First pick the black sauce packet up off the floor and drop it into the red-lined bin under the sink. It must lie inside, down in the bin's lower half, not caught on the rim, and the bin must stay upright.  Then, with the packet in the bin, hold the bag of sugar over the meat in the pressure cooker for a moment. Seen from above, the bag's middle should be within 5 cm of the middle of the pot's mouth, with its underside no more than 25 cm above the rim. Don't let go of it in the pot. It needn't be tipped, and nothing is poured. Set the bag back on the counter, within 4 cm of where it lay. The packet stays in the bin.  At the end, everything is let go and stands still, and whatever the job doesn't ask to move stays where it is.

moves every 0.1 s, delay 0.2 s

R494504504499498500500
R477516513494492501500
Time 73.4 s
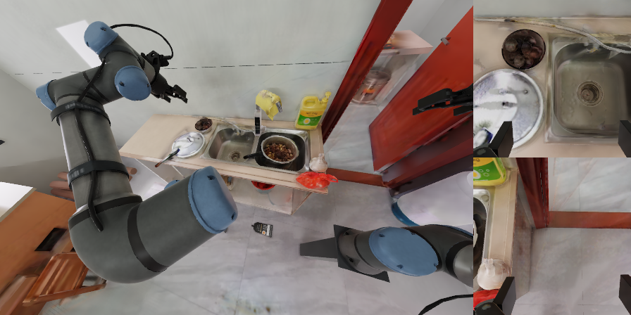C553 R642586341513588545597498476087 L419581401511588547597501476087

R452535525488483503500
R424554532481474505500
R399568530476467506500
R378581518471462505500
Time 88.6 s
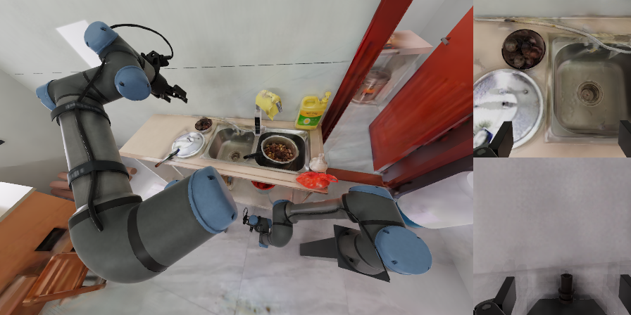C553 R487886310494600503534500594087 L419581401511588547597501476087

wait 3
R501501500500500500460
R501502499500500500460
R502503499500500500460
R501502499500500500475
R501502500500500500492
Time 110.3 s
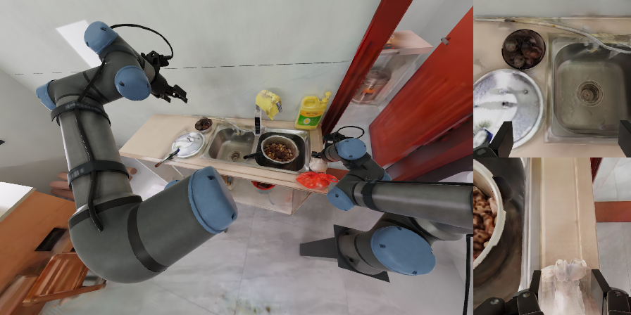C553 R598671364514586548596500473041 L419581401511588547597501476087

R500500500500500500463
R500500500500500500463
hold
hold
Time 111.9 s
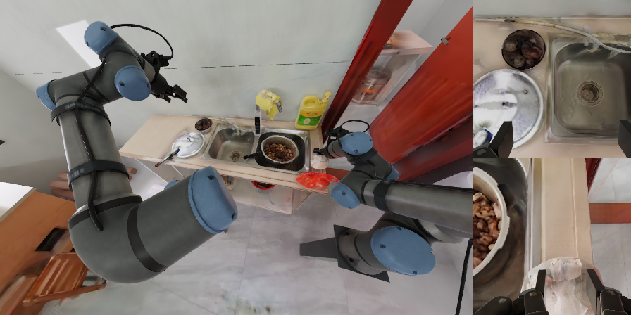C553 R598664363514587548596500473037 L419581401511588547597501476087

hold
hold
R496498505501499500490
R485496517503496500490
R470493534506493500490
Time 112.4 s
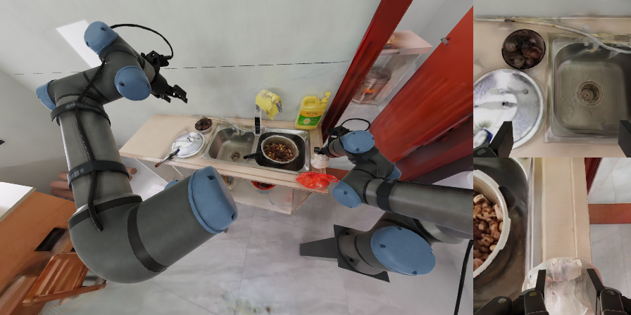C553 R598662364514586548596500473037 L419581401511588547597501476087

R456491549509489500490
R446491558511487500490
R439494562513485499490
R435498562514485499490
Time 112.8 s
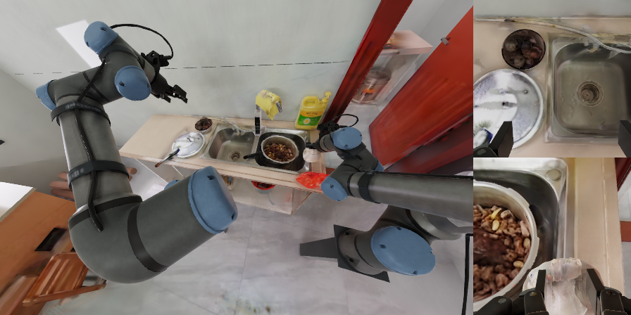C553 R586659376508582556599502483037 L419581401511588547597501476087

R435503557514486499490
R441507549513487499490
R450510539512490498490
R461509529510492498490
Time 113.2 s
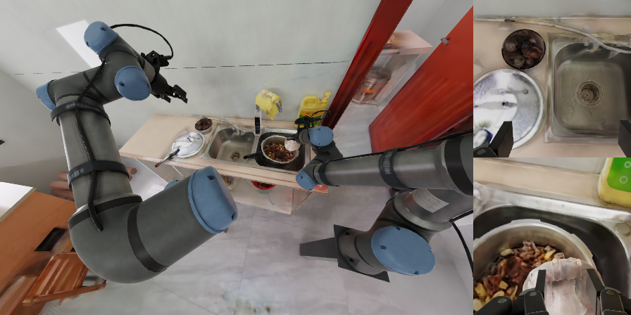C553 R563659398497571570600502502037 L419581401511588547597501476087

R475506517506495499490
R489503508502497500490
R497501502
hold
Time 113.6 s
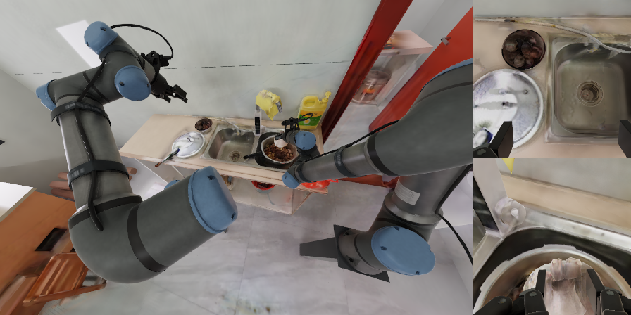C553 R551661408492563577599500511037 L419581401511588547597501476087

hold
hold
hold
hold
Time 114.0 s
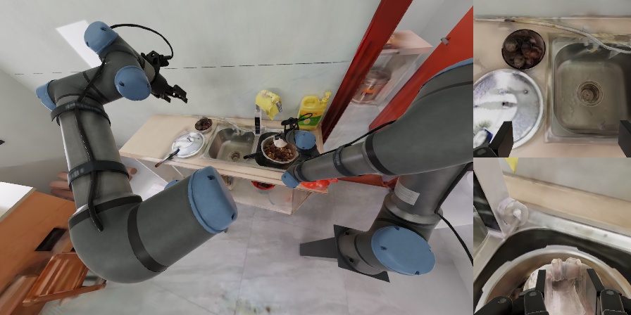C553 R550661408491563577599500512037 L419581401511588547597501476087

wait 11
R504499498500501500490
R513497491497503500490
R528494480493506501490
R542492468490509502490
R553493458488511502490
R560496449487513501490
R565499442486514501490
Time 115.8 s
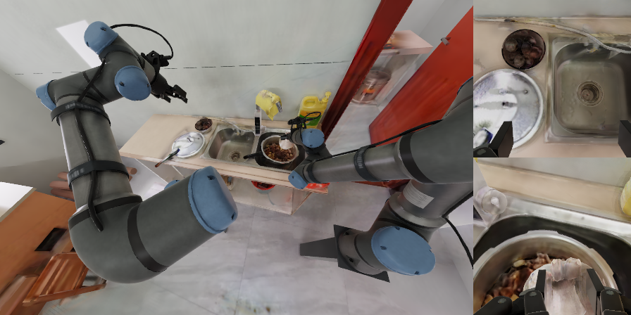C553 R561660400496570571600502503037 L419581401511588547597501476087

R564503438486515501490
R561507438487515501490
R552509444489513500490
R541509455492510500490
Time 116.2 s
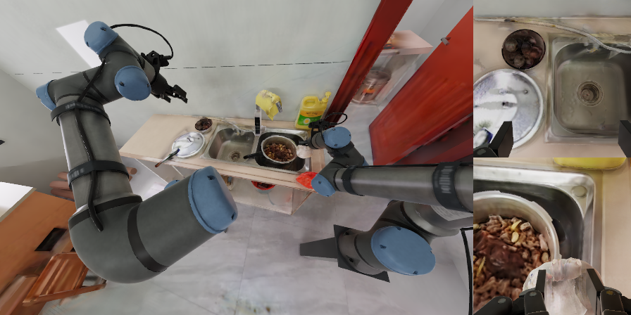C553 R584660379507581558599502485037 L419581401511588547597501476087

R525506471495506500490
R512503486498503500490
R503501496
hold
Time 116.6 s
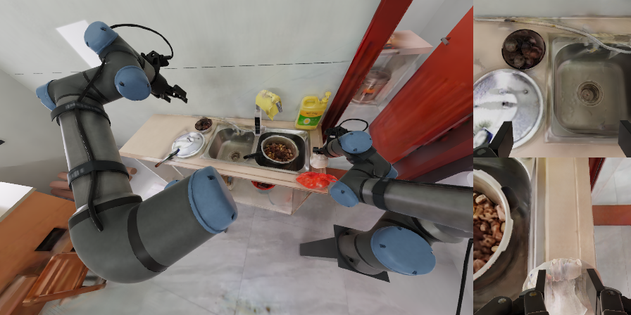C553 R597663364513586549597500474037 L419581401511588547597501476087

hold
hold
hold
R500508500
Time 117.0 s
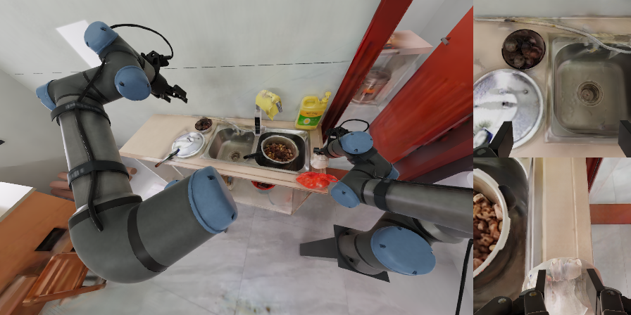C553 R598663364514586548596500474037 L419581401511588547597501476087

R500523500
R500529500
R500519500
R500506500
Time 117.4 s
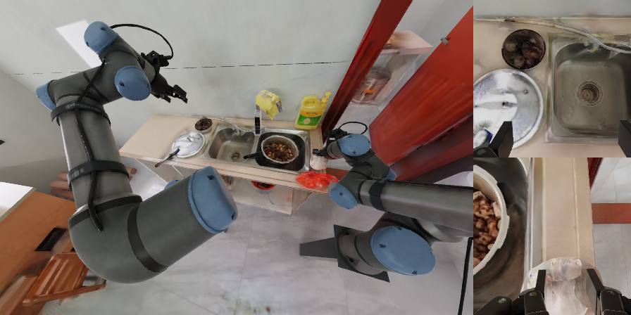C553 R598667364514586548596500474037 L419581401511588547597501476087

hold
hold
hold
R500500500500500501533
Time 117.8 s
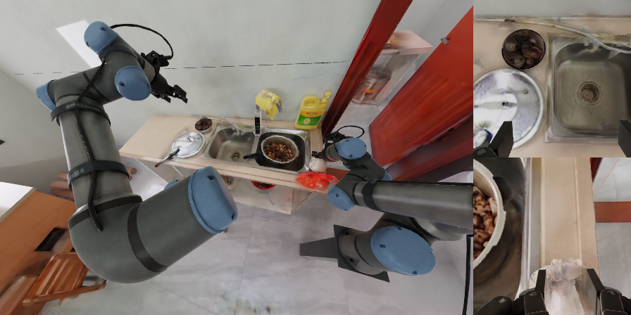C553 R598671364514586548596500473037 L419581401511588547597501476087

R500500500500500501533
R500500500500500500533
R500500500500500499525
R500500500500500500511
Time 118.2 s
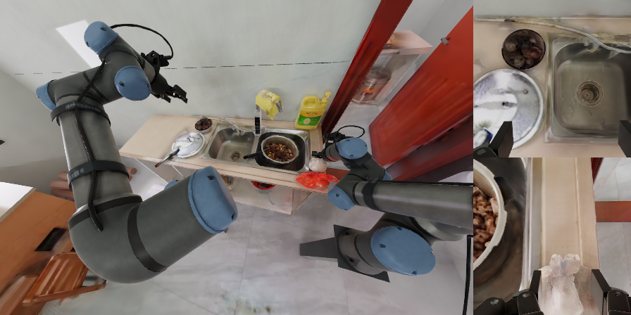C553 R598671364513587548596500474052 L419581401511588547597501476087

hold
hold
hold
hold
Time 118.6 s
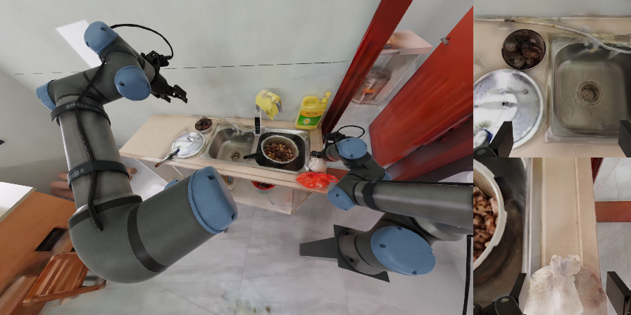C553 R598671364513587548596500474069 L419581401511588547597501476087

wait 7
R499495498
R496484492
R493469486
R492460481
R495462480
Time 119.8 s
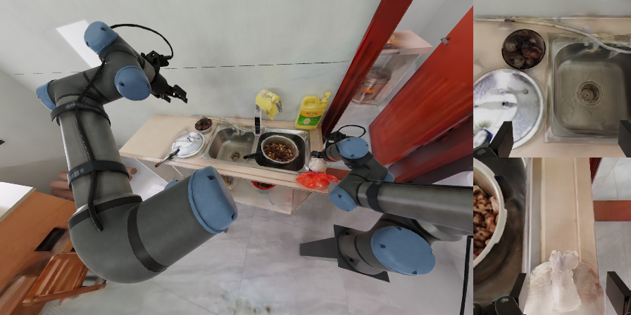C553 R597668362513587548596500474069 L419581401511588547597501476087

R498473484
R499486493
R499495499
hold
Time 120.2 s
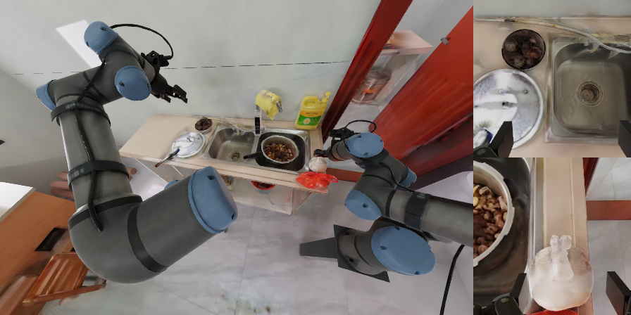C553 R596656355513587548596500474069 L419581401511588547597501476087

hold
hold
hold
hold
